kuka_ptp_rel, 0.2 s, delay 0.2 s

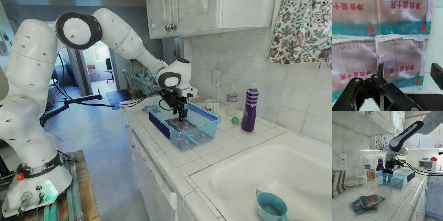R joints -12 29 11 -105 14 135 -6, 657 20 27, 4 25 -97, 10 96 25, 72. Camera 156 -695 438, 47 79 -38, 84 -53 -7

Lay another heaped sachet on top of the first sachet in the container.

PTP_REL {A1 -0.78, A2 -3.39, A3 0.00, A4 -0.67, A5 0.19, A6 -2.80, A7 -0.12}
GRIP(72.2)
